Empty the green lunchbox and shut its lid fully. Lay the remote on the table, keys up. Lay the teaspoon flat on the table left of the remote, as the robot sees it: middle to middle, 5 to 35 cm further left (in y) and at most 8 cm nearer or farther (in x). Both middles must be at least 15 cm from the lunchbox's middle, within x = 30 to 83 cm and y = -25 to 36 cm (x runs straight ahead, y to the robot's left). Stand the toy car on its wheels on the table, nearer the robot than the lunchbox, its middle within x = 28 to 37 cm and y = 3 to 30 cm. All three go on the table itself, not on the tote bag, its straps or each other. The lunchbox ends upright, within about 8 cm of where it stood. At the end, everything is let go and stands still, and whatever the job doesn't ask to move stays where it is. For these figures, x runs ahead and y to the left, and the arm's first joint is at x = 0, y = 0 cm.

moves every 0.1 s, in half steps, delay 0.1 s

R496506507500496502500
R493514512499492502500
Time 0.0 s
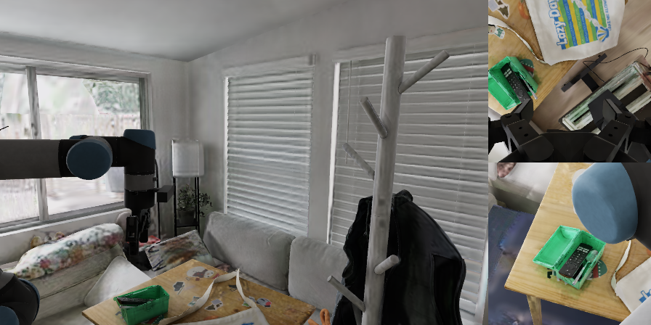C508 R431587443497600497505498400085

R481534532498482507493
R471554549496472509493
R457580573496458516485
R443602593494448518485
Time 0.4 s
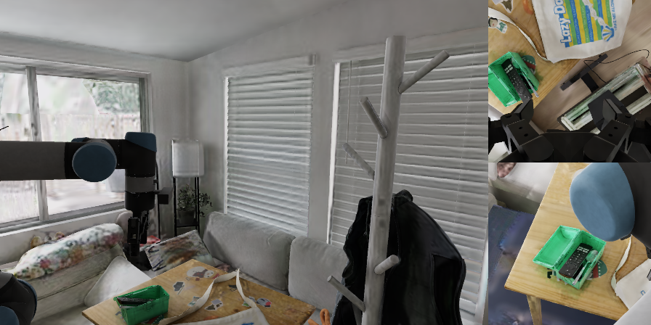C508 R429590446495600497512497401082

R433620610493438522483
R427632620492434525484
R424638623492430525483
R422638623490430525484
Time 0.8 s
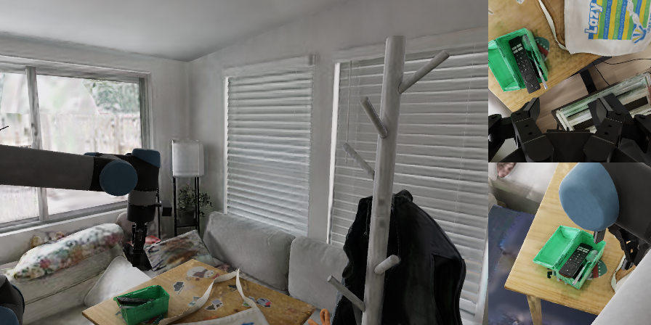C508 R423603459488599492535497406066

R427628611491436523486
R433616602493442520487
R448590577494454516492
R460568560495466514493
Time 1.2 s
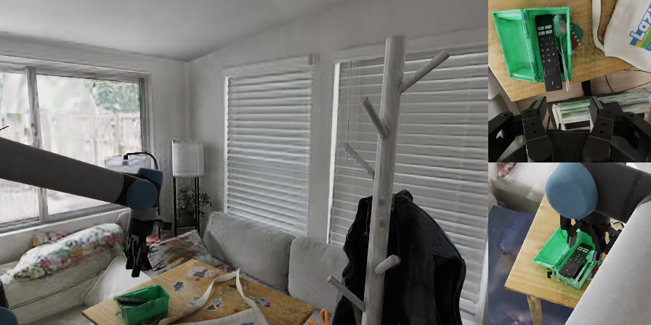C508 R414618473482597485559498419051

R473544538498478509500
R483526523499486504500
R490514511499492502500
R495508505
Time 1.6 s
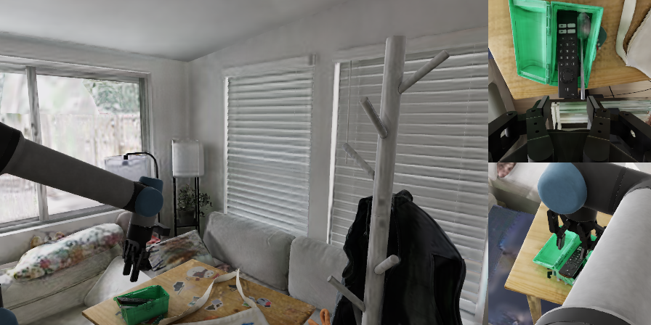C508 R411624478480596481568500427047

R497504503
hold
hold
hold
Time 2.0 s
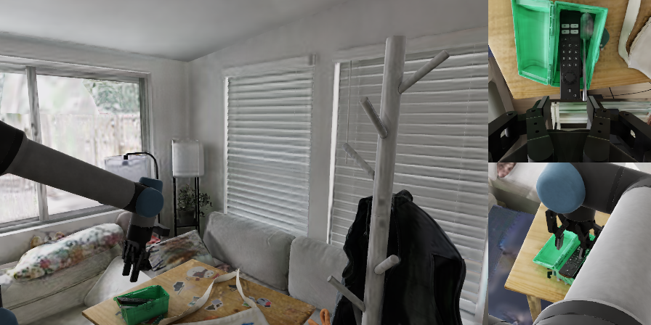C508 R410625479480596481569500428047

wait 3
R499508496499502502500
R499518496495502505500
R498540490489502513500
R495562487482500519500
R492574484483500521500
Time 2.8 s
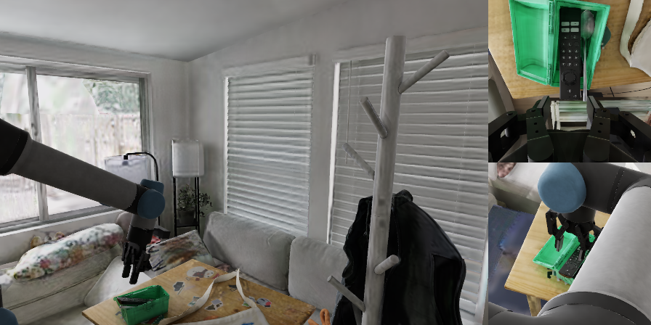C508 R410627478478595479569500428047

R487578481484500519500
R485572481489500513500
R483566482492500508500
R485552483495500505500
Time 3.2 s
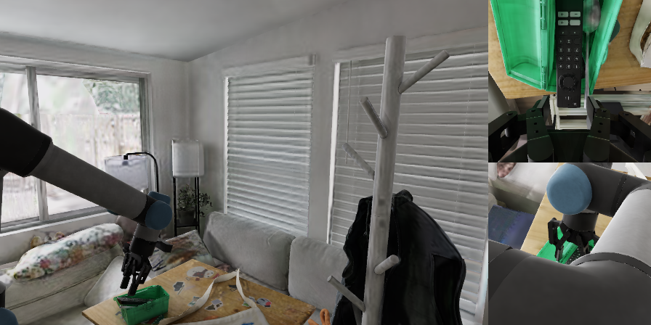C508 R409636477471592472569500428047

R486542487
R491528490
R494518493
R497510497500502500460
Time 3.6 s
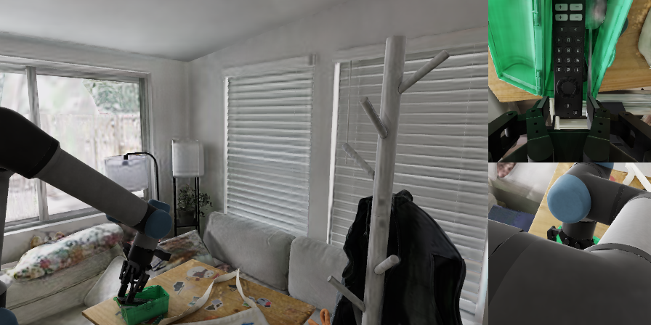C508 R407641475470591471569500428047

R498504499500502500460
R498502499500502500460
hold
R500502498500500500466
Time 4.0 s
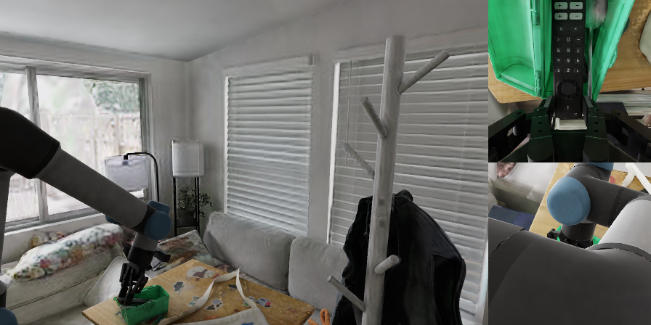C508 R407641475470591471569500428034

R500500498500500500466
R500500498500500500466
R497490497503500497490
R495482495507500494490
R489454488518500483490
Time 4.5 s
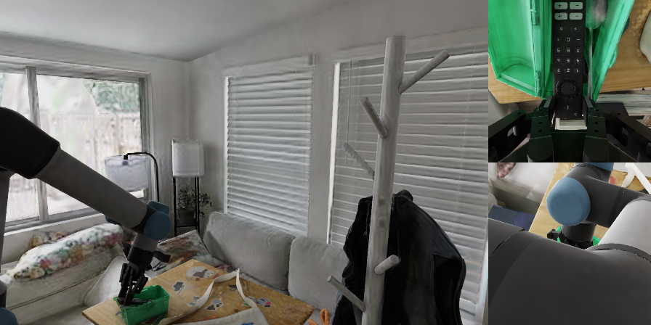C508 R407641475470591471569500427034

R483428484526500473490
R487402489538500461490
R489384497544500454490
R524410545539498459490
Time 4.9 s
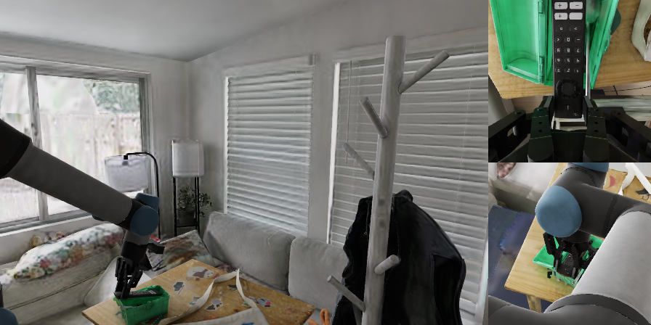C508 R405634473479596480569500427034

R559444592533498467490
R590480634523498476490
R611504661516498483490
R622520677511498487490
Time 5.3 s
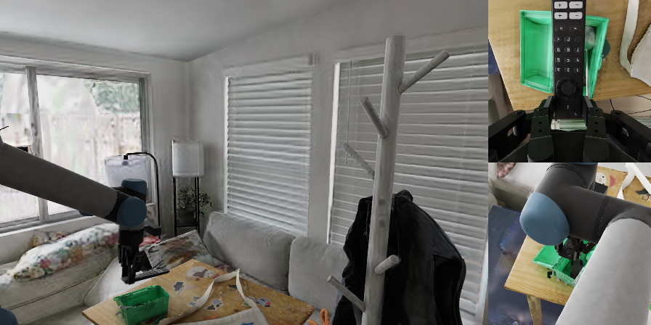C508 R411627482493600494569500428034

R628530684510498489490
R621552674508498492490
R613572661506498492490
R585602623505498495490
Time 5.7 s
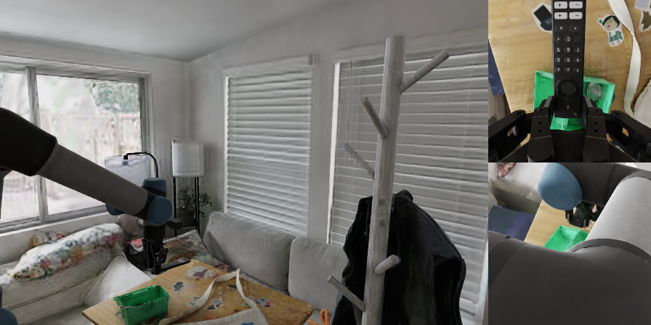C508 R425630503498600498570500428034

R560626588505498495490
R536630553
R520626530
R510600516
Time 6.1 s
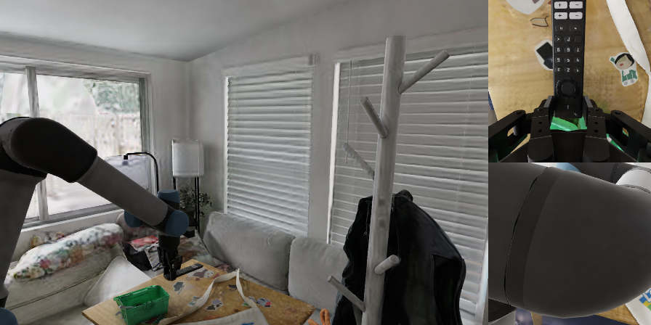C508 R434644515499600500570500429034

R504576507
R501548504500500500514
R500528502500500500514
R500514502500500500514
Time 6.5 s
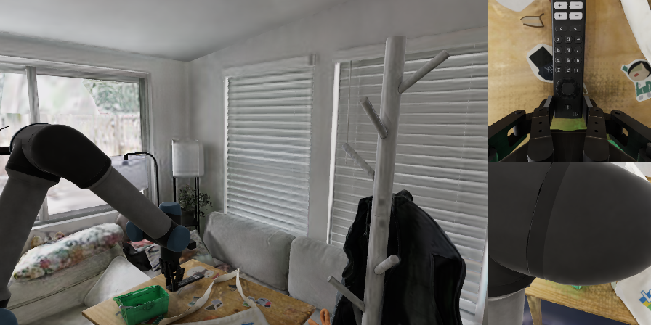C508 R434654516500600501570500429034

R500506500500500500514
R500502500500500500511
hold
hold
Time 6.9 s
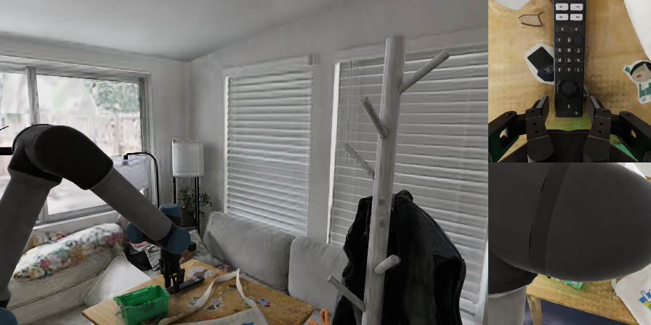C508 R435656516500600501570500429048

hold
R500488500
R500474500
R500438500
R500402500
R488368478
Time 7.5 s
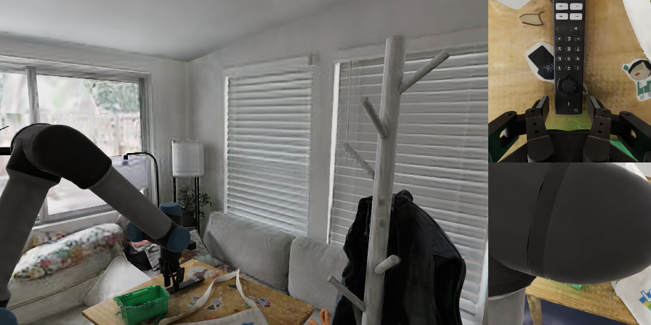C508 R434653516500600500570500429048

R479344458
R456356416500500498492
R438376380500500498492
R422408349500500498486
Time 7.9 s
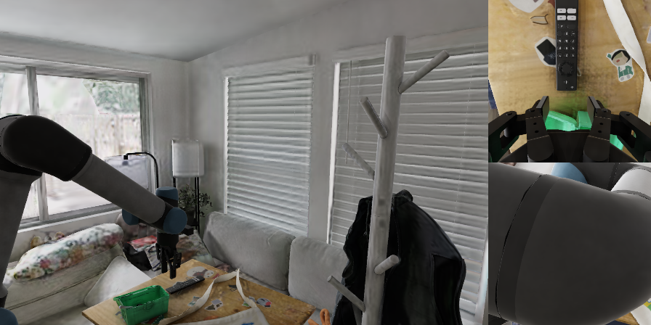C508 R432637511500600500570500429048

R411436329500500500486
R406454318500498500487
R402466310500498500488
R407474321500498500489
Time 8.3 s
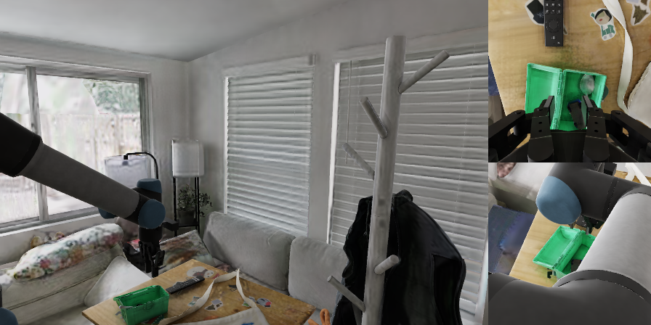C508 R422628492500600500570500429034

R412478335500500500489
R429484369500500500494
R446488400500500500494
R465492435
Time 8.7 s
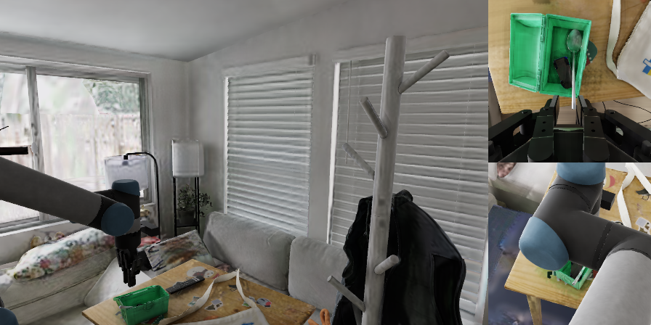C508 R411625472500600500571500429024

R480496462
R491496480
R495498489
R499498494
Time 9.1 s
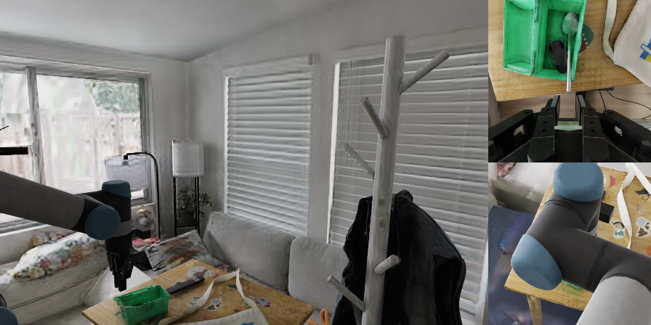C508 R408625466500600500571500429022

R499498496
hold
hold
hold
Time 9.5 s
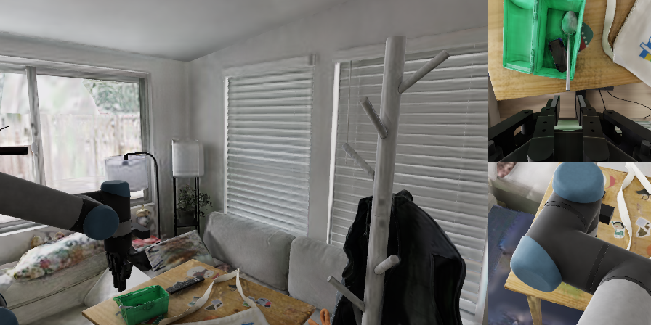C508 R408625465500600500571500429022

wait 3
R500514502
R500526502
R499554502
R499578502
R498588500
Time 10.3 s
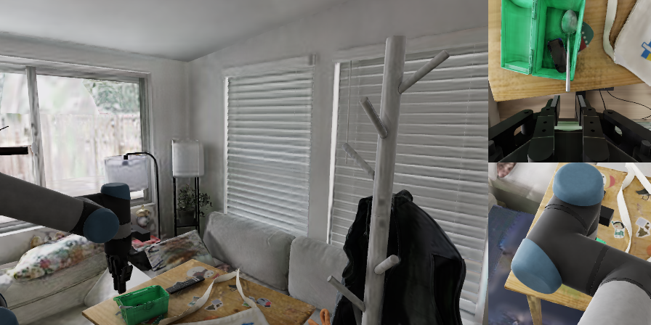C508 R408627465500600500571500429022

R498590500
R498578500
R498564500
R498542500
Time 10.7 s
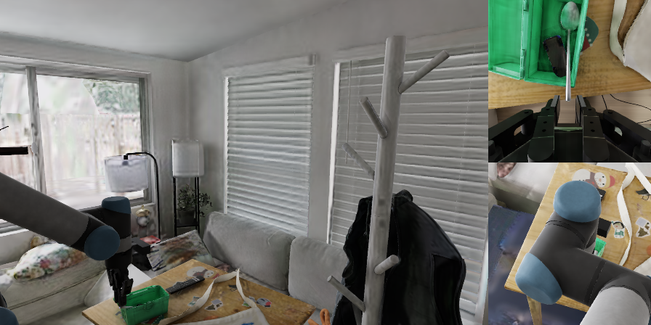C508 R408638465500600500571500429022

R498526500
R498514500500500500478
R498506500500500500478
R498502500500500500478
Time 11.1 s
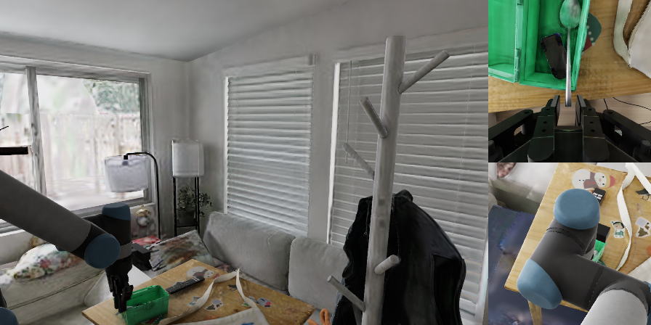C508 R408641465500600500571500429022

hold
R500500500500500500491
R500500500500500500492
R500500500500500500492
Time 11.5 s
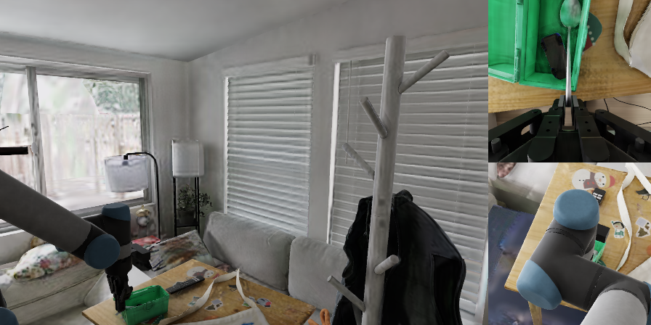C508 R408642465500600500571500429008

R498490499503500497492
R497482497506502492492
R489454490516502483492
R483430484527500475492
R484408500536498464492
R484392519543496458492
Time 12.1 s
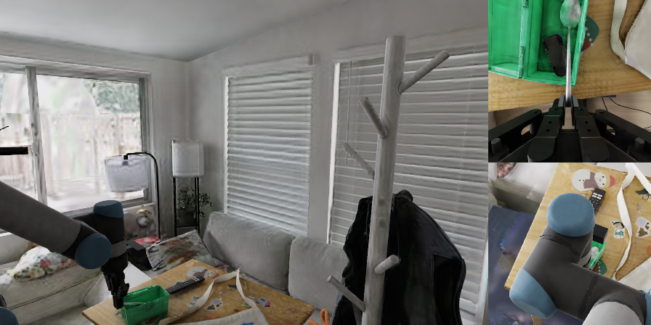C508 R406637464506600506570500429008

R503416576538494463492
R518444626531492469492
R532472667523490478492
R544494695519488485492
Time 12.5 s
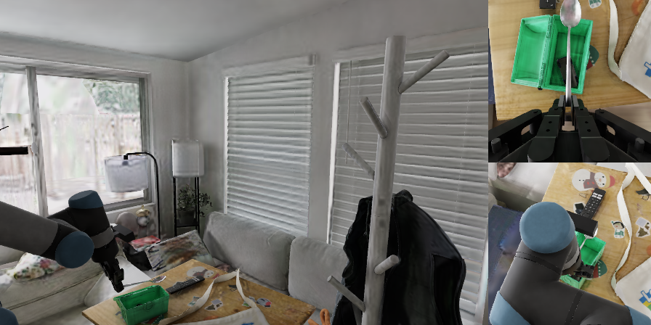C508 R406627471520596521572500431008

R550506712515486488492
R552512720512486491492
R553518722512486491492
R553520724510486491492
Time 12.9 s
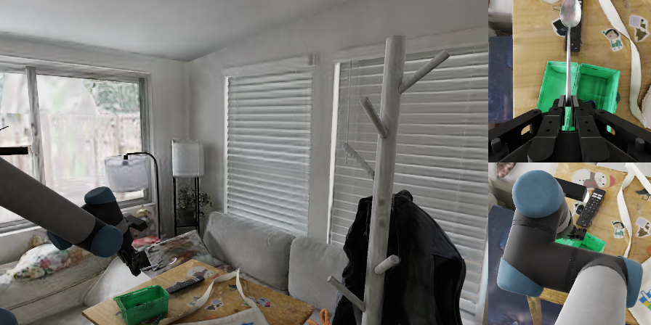C508 R412627495524593528576500435008

R550546702510486491492
R545570683508488492492
R534602632507492494492
R523626589505494495492
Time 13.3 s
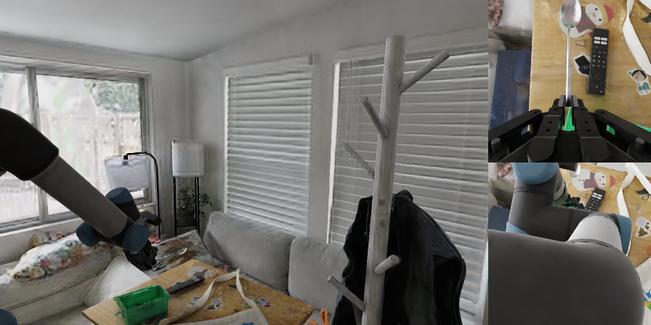C508 R417633520525591533579500439008

R513628552
R507624527
R506598515
R504574507
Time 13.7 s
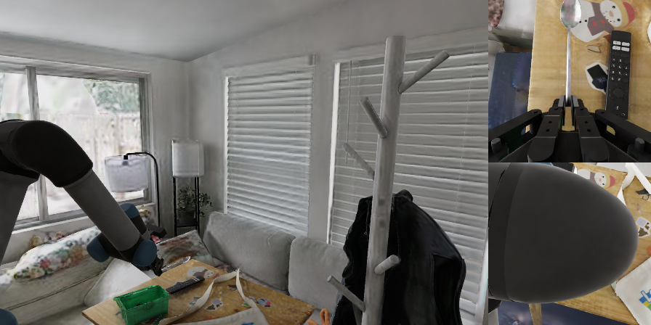C508 R419648528526590535580500440008

R503546503500500500514
R502526501500500500514
R502514500500500500514
R500506500500500500514
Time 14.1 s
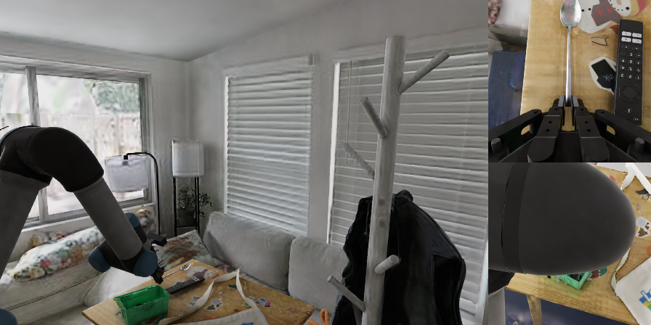C508 R420655529526590535580500441012

R500502500500500500506
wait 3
R500488500
R500474500
R499434496
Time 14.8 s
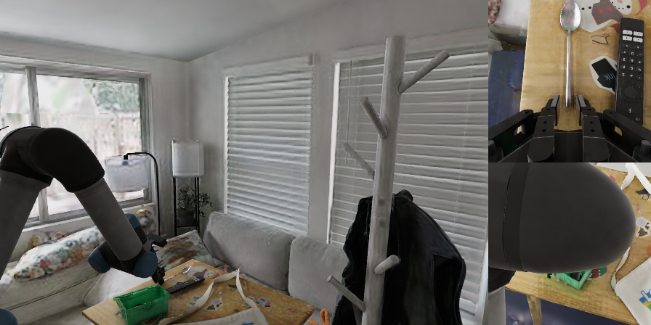C508 R419655529526590535580500441022

R497396497
R495354489500496500500
R495324481499492502500
R493336456492472508500
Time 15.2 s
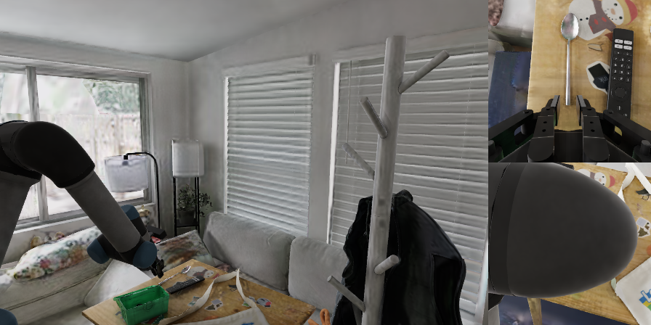C508 R419645528526590535581500441022

R493358432485454514500
R493406407478436520494
R493446390473422523494
R495478382472414526490
